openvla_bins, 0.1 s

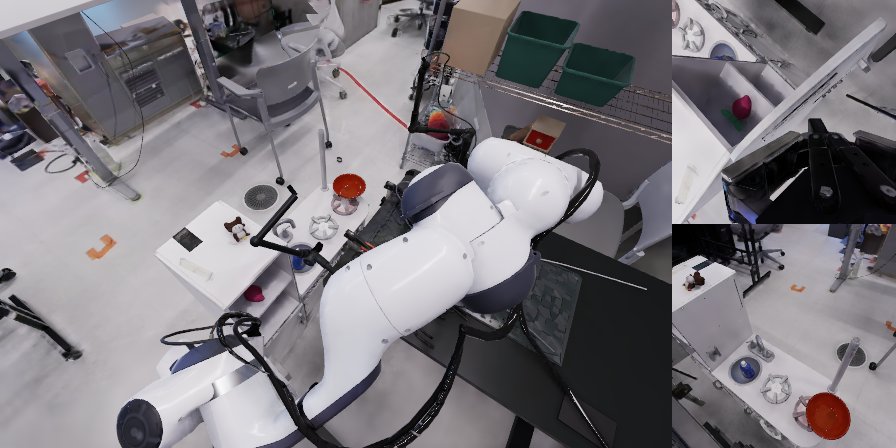R -213 313 707, 7 19 98, 8 98 -20, 0. Camera 1172, 0 -58 -81

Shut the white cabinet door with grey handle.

128 128 129 129 128 128 0
